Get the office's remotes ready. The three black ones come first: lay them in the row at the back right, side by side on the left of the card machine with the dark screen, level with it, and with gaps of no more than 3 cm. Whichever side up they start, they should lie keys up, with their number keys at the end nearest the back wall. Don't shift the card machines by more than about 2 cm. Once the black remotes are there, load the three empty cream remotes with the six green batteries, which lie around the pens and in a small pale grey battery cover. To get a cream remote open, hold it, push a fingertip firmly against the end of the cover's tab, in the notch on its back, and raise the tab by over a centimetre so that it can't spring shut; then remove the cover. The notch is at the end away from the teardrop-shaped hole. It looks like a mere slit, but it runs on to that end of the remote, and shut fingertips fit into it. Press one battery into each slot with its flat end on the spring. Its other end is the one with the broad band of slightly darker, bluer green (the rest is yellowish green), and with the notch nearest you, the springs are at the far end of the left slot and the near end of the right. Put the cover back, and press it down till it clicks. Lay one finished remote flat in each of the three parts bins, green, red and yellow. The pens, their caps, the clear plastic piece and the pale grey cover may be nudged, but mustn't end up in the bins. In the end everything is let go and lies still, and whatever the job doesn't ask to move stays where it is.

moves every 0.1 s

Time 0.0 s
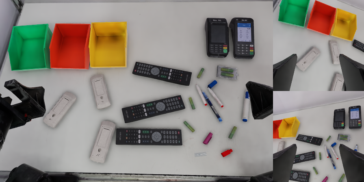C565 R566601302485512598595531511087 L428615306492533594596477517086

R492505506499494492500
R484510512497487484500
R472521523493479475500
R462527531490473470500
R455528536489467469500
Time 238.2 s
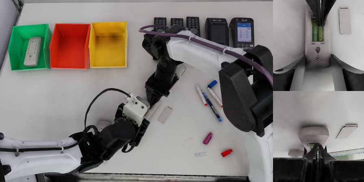C565 R507670316484594471581497442002 L496672303549557566580501440049

R500504498
R501503498
R502503499
R502503499
R502503499
R502503499
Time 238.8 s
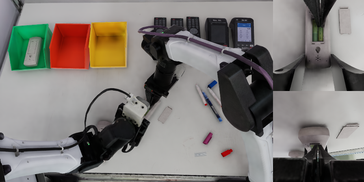C565 R507670315484594471581496442002 L496672303549557566580501440049

R502503499
R502503499
R502502499
R501502499
R501502499
R502492500502499500500
R502482501504499501500
R504477510510500502500
R507471519517501502500
R517470515523502500521
R526468509529503498521
R531469497529503497533
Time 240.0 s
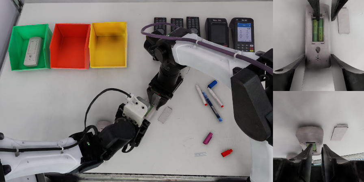C565 R513668315491598484581498441024 L496672303550557565579500439049

R530471491527502497519
R516482497522501500513
R508494501516501501500
R500501508510501502500
R496504510506501503500
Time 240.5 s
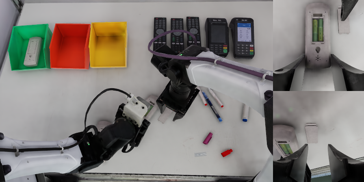C565 R522668308501600498582498443040 L496672303550557565579500439049

R493500511505501505500
R493501509503501504500
R493498508503501505500
R494495507503501505500
R493492507504502506500
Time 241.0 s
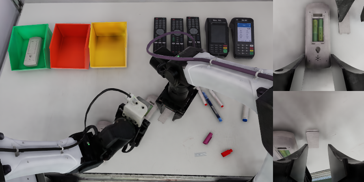C565 R522671309503600498582497443040 L496672303550557566580501439049

R493491507504502506500
R494491507504501506500
R494491506503501506500
R495491505503501505500
R496490504502501505500
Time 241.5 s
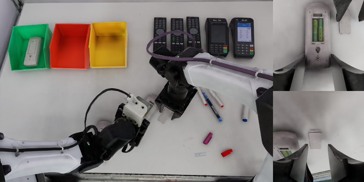C565 R521671310502600500582498442040 L496672303549557566580501440049

R497490503502501504500
R497491502502501504500
R498493501
R499497500
hold
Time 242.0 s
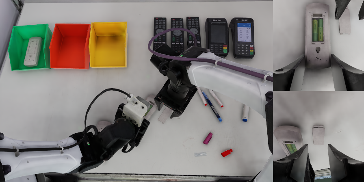C565 R520669310498600503581503442040 L496672303549557566580501440049

R501502500
R501502501
R501502501
R501502501
R501502500
R501502500
R501502500
R501502500
R500508500499500498500
R499514501498500498500
R499519500497500497500
R499522499496499497500
R499519499497499497500
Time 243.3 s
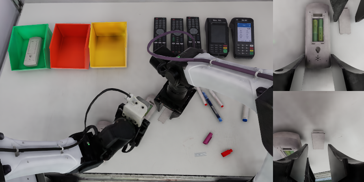C565 R520673311499600500581501442040 L496672303549557566580501440049

R499515499497499498500
R499510499
R499507499
R500505499
R500505499
R500505499
R500505499
R500504499
R500504499
R500504499
R500504499
R499503499
R499503499
R499503499
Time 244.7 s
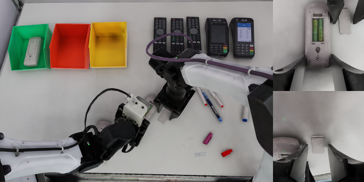C565 R520675311500600499581499441040 L496672303549557566580501440049

R500503499
R500503499
R499503499
R499503499500499499495
R500503499500500499495
R500503499500500499492
R502503499500500499492
R502503499500500499492
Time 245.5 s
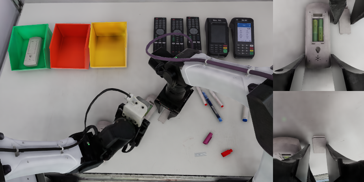C565 R519675311500600499581499441030 L496672303549557566580501440049

R502503499500500499492
R502503499500500499492
R502503500500500499492
R502503500500500498494
R502503500500500499495
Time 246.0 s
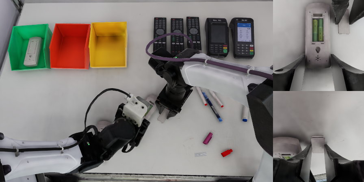C565 R519675311500600498581499441024 L496672303549557566580501440049

R502503500500500499495
R502489499502500500506
R502475498504500502500
R504466497505501503500
R504458497506502505500
R494449499508502506500
R483447502508503506500
R468458506506502505500
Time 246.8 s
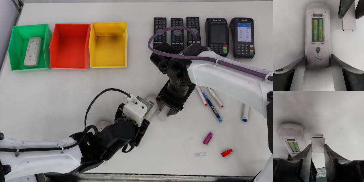C565 R518666311496600503580505441024 L496672303549557566580501440049

R454466512505500504500
R458482511503500502500
R470499507499500499500
R488506500498501497500
R495502500498502497500
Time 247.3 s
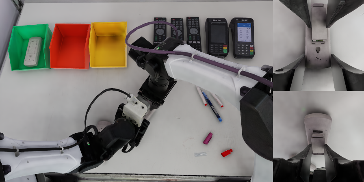C565 R505666315496600503581505442024 L496672303549557566580501440049

R496496500
R495493501501501499500
R496490501
R495488501
R496488501503500501500
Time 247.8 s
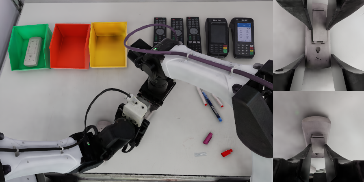C565 R505668314498600501581502441024 L496672303549557566580501440049

R496488501503500501500
R496488502503500501500
R496488502503500501500
R496488502503500501500
R496489502
R499491501
R500493500
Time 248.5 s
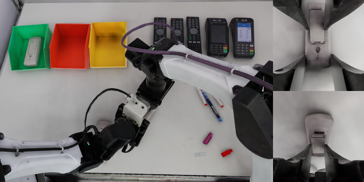C565 R504667315498600502581503442024 L496672303549557566580501440049

R500493500
R500494500
R499494500
R499494501
R499496501
